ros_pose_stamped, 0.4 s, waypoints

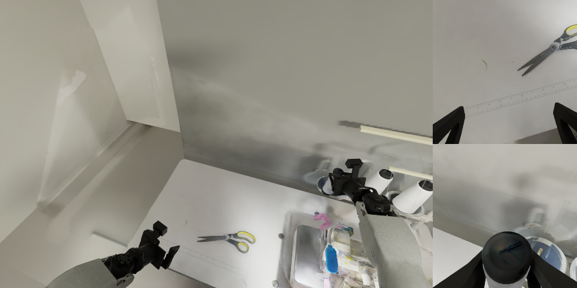R 657 -391 290, 90 4 -43, 4 -100 0, 36. L 456 256 172, 61 -42 -67, -57 -82 -1, 88. Base. Camera 155 60 975, 71 2 -71, 0 -100 -2
right_pose: {position: {x: 0.6570, y: -0.3907, z: 0.2899}, orientation: {x: -0.847, y: -0.014, z: -0.532, w: 0.012}}
right_gripper: {position: 0.0364}
left_pose: {position: {x: 0.4563, y: 0.2558, z: 0.1721}, orientation: {x: 0.872, y: -0.273, z: 0.388, w: 0.118}}
left_gripper: {position: 0.0881}
base: {forward: 0.0000, left: 0.0000, turn_left: 0.000}

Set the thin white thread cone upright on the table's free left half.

right_pose: {position: {x: 0.6567, y: -0.3908, z: 0.2895}, orientation: {x: -0.847, y: -0.014, z: -0.531, w: 0.012}}
right_gripper: {position: 0.0000}
left_pose: {position: {x: 0.4563, y: 0.2561, z: 0.1722}, orientation: {x: 0.873, y: -0.273, z: 0.388, w: 0.119}}
left_gripper: {position: 0.0894}
base: {forward: -0.0034, left: 0.0019, turn_left: 0.000}
